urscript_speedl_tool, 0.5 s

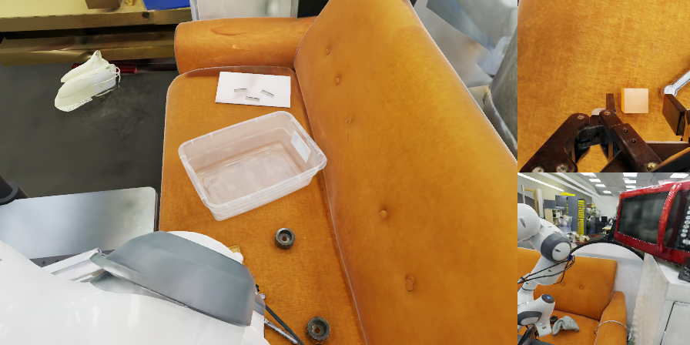R -76 929 213, -14 93 33, 95 3 32, 49. Camera 984, 0 79 61, 100 0 0

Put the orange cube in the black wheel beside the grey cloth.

speedl(in_tool([0.000, 0.001, 0.024, 0.00, 0.00, 0.00]), a=5)
rq_move(108)
